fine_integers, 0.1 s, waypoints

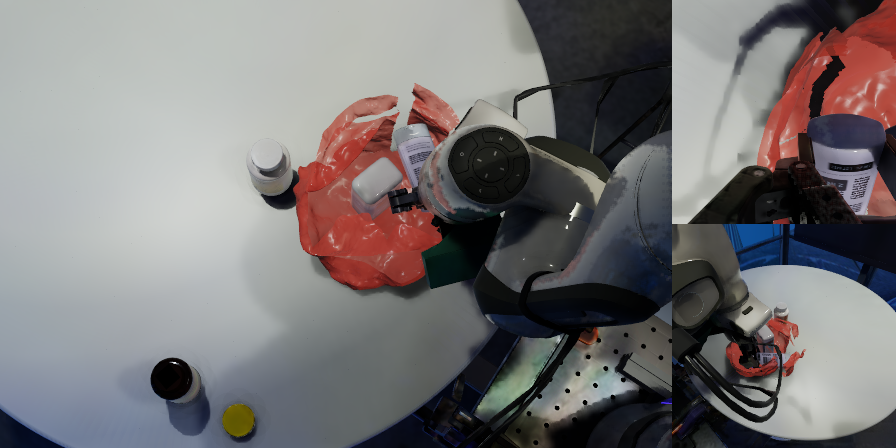R 391 -141 66, 15 -15 -98, 68 74 -1, 43. Camera 314 199 1184, 14 -21 -97, -83 -56 0
39101,-14076,6607,10671,27417,-1342,4265

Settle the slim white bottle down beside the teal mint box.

39295,-13987,6677,10673,27413,-1314,344
